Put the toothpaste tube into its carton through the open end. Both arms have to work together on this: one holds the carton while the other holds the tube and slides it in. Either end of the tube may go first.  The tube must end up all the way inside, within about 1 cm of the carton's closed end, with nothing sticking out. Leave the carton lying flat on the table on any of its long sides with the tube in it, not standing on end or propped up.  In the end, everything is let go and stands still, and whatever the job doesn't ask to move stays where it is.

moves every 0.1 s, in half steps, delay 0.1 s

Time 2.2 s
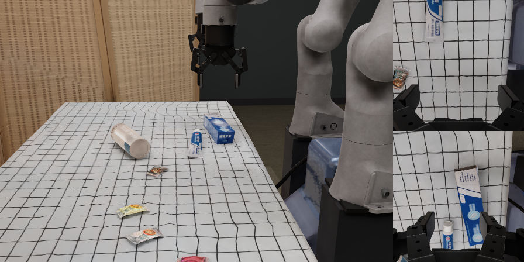C517 R511550621498599483600501498050e620442608 L516554532500600497600500502085e613441484

R481536525490500497500 L501538594504492496500
R478536527490498497500 L498540598504492496500
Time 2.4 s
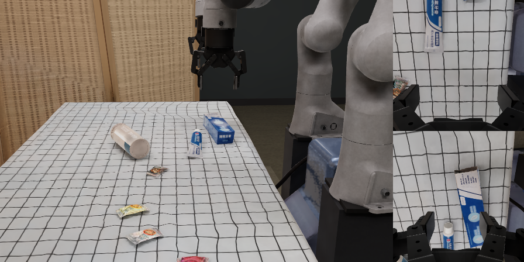C517 R511552623498598481600501497050e618442609 L516556538500600497600500503085e609441485

R479534525490498497500 L499538590504492498500
R478536527490498499500 L499540592502494498500
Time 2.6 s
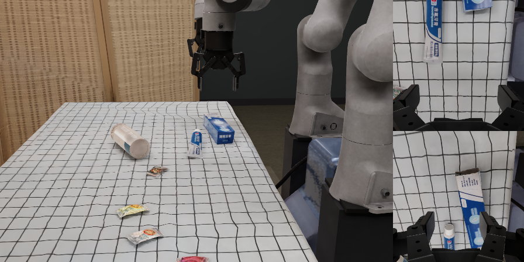C517 R510554624499598479600501497050e616441609 L516558542500600498600500504085e606440487

R478538527490498499500 L497540594500494498500
R481536525490498499500 L495538584
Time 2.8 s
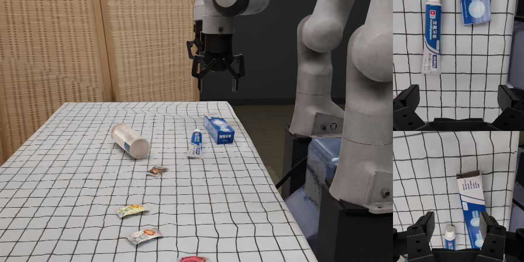C517 R509556626498597476600501497050e612441610 L517560550501600499600500505085e600440489

R479538525490498497500 L493540590
R477538525490498497500 L493542594502494500500
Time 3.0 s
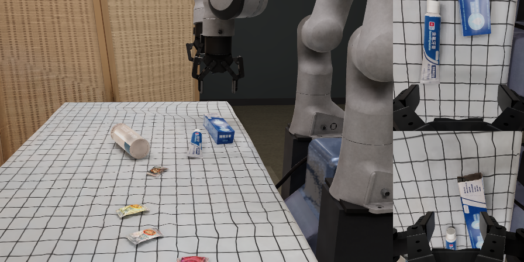C517 R509558628498597474600501497050e609440611 L517562556501600499600499506085e596440490

R477536523490498497500 L493540586
R477538525490498497500 L497542592
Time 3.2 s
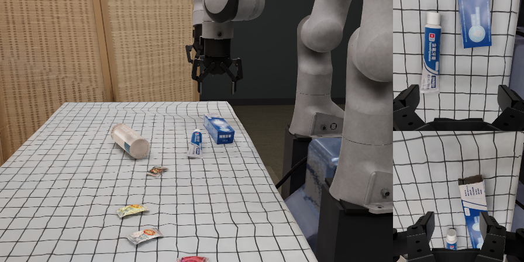C517 R508560630498596472600501497050e606440611 L517565562500600499600500507085e590441492

R476540527490498499500 L497544594500494498500
R479536525492498500500 L497540588
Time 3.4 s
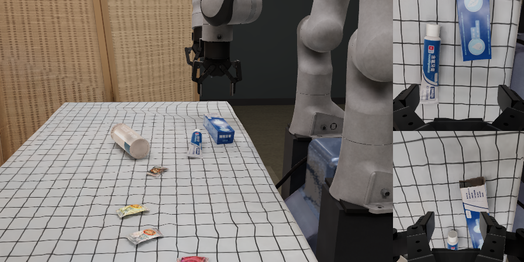C517 R508561631499595470600501497050e604440612 L517566566500600499600500507085e586441493

R478538527492498498500 L497544594502494498500
R478538527492498498500 L494546598502494498500
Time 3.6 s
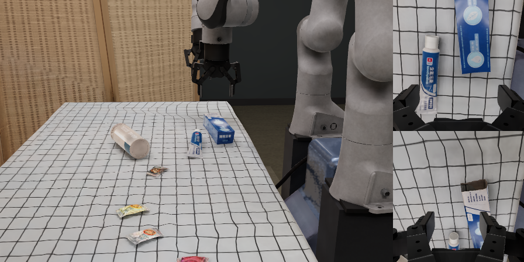C517 R507563633498595467600501497050e600440613 L517568572500600499600500508085e581443495

R479536525492498498500 L495542588
R478538527490498497500 L495546592
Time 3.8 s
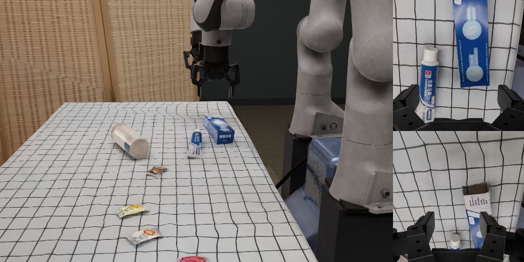C517 R506566636498594465600501496050e596440613 L517571579500600499600500509085e574445498

R480540527490498497500 L495548594502494500500
R483536525490498497500 L493546586
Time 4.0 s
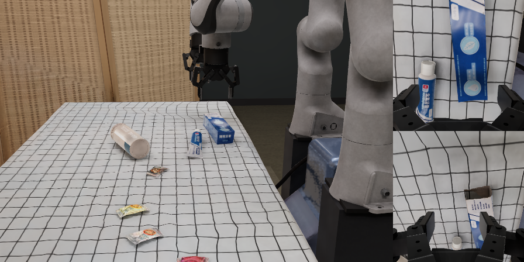C517 R505568638497593464600501496050e592440613 L517573585500600500600500510085e569448500

R485538525490496495500 L493550588
R485536525490496495500 L491552590
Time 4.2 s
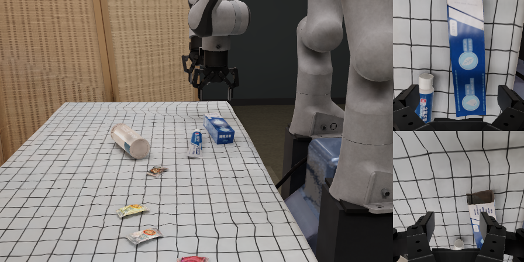C517 R504570640497592462600501496050e588441614 L517576591500600500599500511085e565450503

R485534525492496496500 L489548584
R485532525494496496500 L492550576
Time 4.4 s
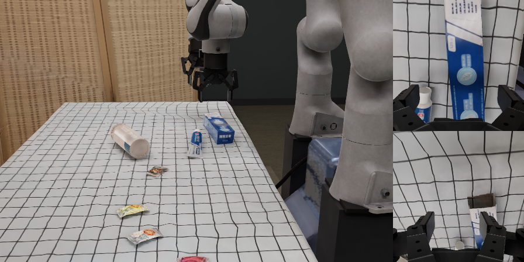C517 R503572641497592461600501496050e585441614 L517579597500600501599500511085e561453506

R487530521494498498500 L490546564
R489526519494498498500 L491542554
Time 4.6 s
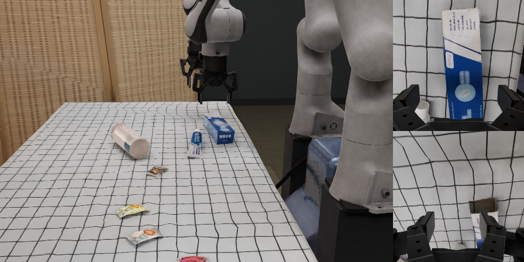C517 R503573643498592460600501496050e581442614 L517581602501600501599499511085e558456510

R493524516494498498500 L491538544
R495520516496498498500 L492532536
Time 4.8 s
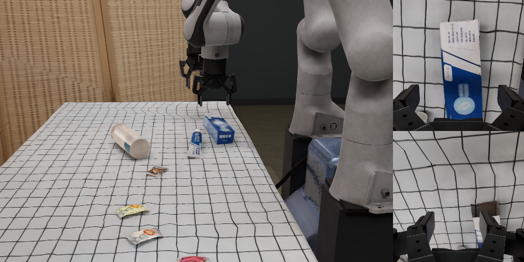C517 R502574644498592460600501496050e579443615 L517583605501600502599499511085e557459512

R495516512 L492526528
R495514510 L493524520
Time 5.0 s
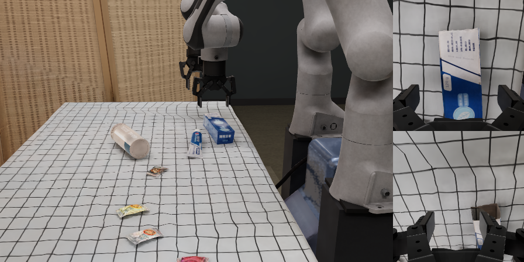C517 R502576645498592460600501496050e578443615 L517586608501600502599499511085e555461514

R496514508 L493524516494496502500
R495514510 L493526512494496502500
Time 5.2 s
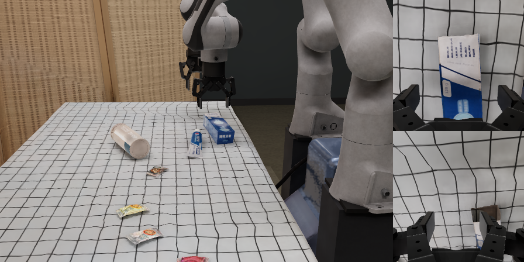C517 R502576646498592460600501496050e577443615 L517587610501600502599498511085e554462515

R495516510 L493528512
R495514510 L495524510
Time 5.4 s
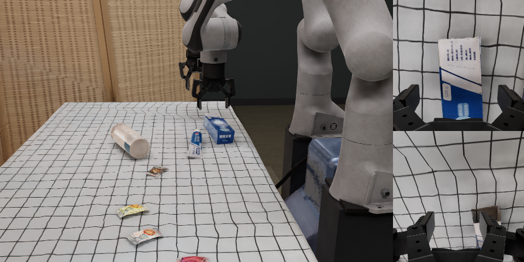C517 R502576646498592460600501496050e576443615 L517588611502600502599498512085e553463516

R496514506 L496520506
R496512504 L496514504
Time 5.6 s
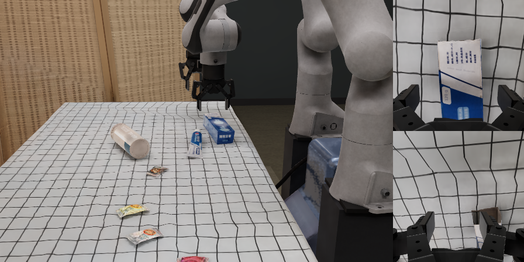C517 R501577647498592460600501496050e576444615 L517589611502600502599498512085e553464517

R498510504 L496510502
R498508502 L494508502
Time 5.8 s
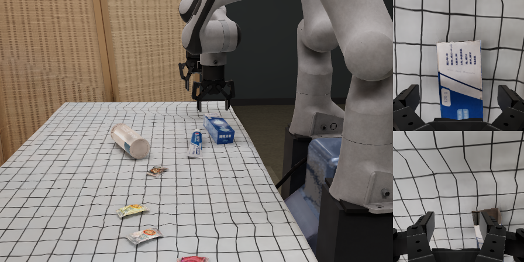C517 R501577647498592460600501496050e575444615 L517590611502600502599498512085e553465517

R498508502 L496508502
R498508502 L498508502
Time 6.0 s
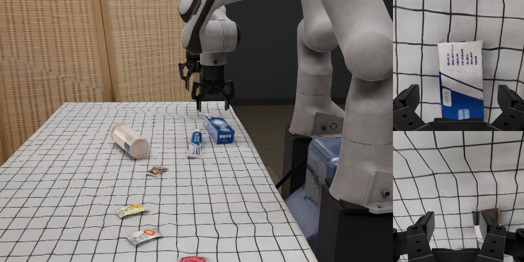C517 R501577647498591459600501496050e575444615 L516590611501600501599499512085e553465517

R498506504 L500506502
R500504502 L500504500
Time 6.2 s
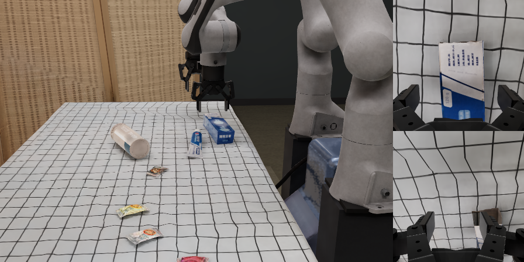C517 R501578647498591459600500497050e574444615 L516590612501600500599499513085e553465518

hold
hold
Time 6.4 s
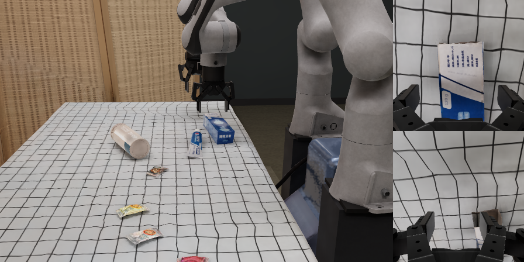C517 R501578647499591458600500497050e573445615 L516591612501600500599499513085e552466518

hold
hold
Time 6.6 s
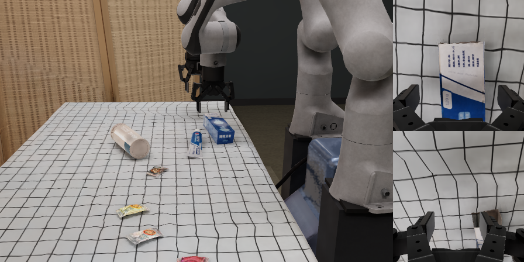C517 R501579647499591458600500497050e572445615 L516591612501600500599499513085e552466518

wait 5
L506510496
L512520495
L514534493
L514544493
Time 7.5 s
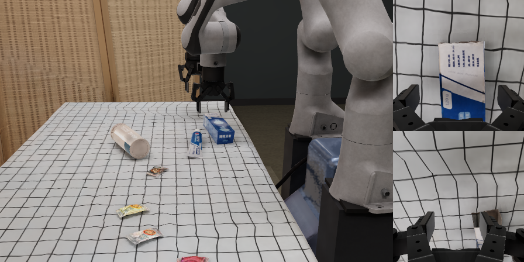C517 R501579647499591458600500497050e572445615 L516592611501600499599499513085e552466518

L512540497
L508538500504500500487
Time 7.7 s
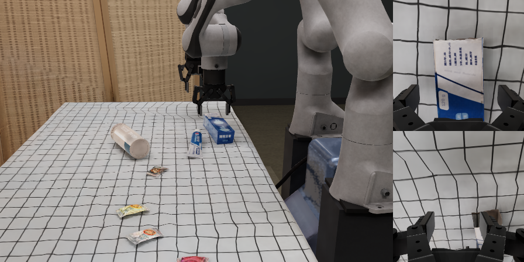C517 R501578647499591458600500497050e573445615 L517594611501600498599499513085e552467519

L504532502506500500487
L502528502506500502491
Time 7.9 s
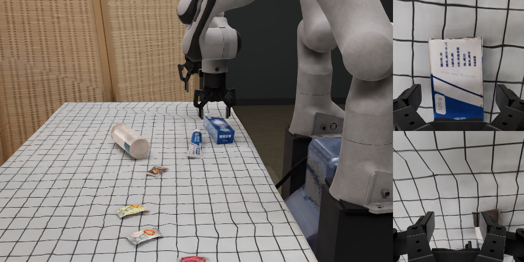C517 R501578647499591458600500497050e573445615 L518597610501600498599499512077e551468520

L502526502
L502520502
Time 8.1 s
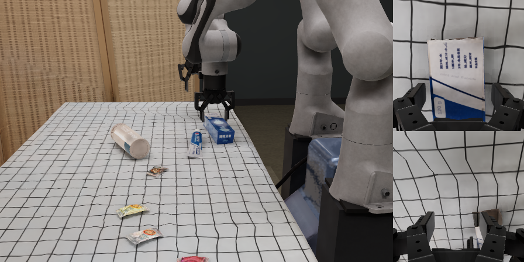C517 R501578647499591458600500497050e573445615 L518598610501600498599499512072e551469520

L504520504
L504522504
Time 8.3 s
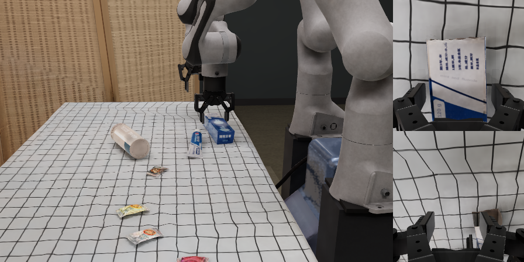C517 R501578647499591458600500497050e573445615 L518599610501600498599499512072e550469521

L504520504
L504516504
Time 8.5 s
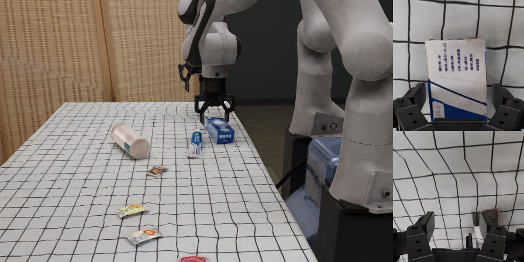C517 R501578647499591458600500497050e573445615 L518600610501600498599499512072e550470521

L502510504
L502506504
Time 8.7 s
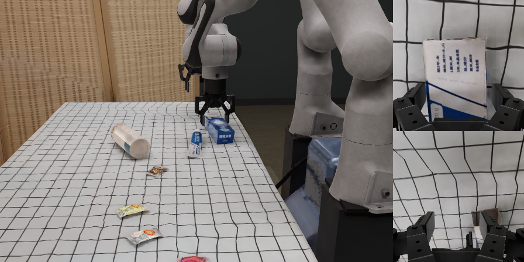C517 R501578647499591458600500497050e573445615 L518601610501600498599499512072e550470521

L502506504
L502506502
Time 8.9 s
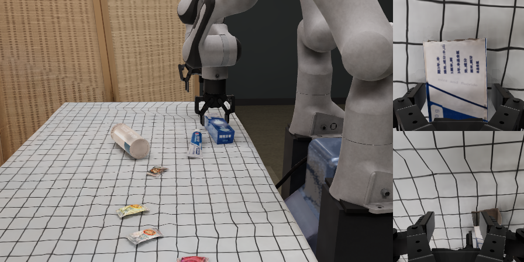C517 R501578647499591458600500497050e573445615 L518601611501600499599500512072e550470521

L504504500
L502502498
